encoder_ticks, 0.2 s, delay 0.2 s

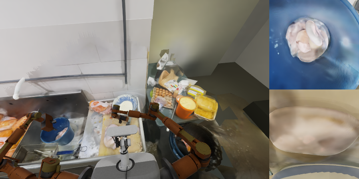R joints 27 98 17 -54 41 100 -84, 498 47 56, 31 -19 -93, 40 92 -5, 83. L joints 8 9 -53 -76 -90 81 58, 484 747 91, 8 -14 -99, -92 -40 -2, 84. Camera -60 -57 1151, 66 -4 -75, -10 -99 -3
2359,3163,2247,1435,2516,3188,1093,83,2138,2148,1446,1179,1023,2964,2706,84

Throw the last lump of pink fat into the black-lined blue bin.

2359,3161,2245,1434,2513,3186,1094,72,2138,2148,1446,1179,1023,2964,2706,84
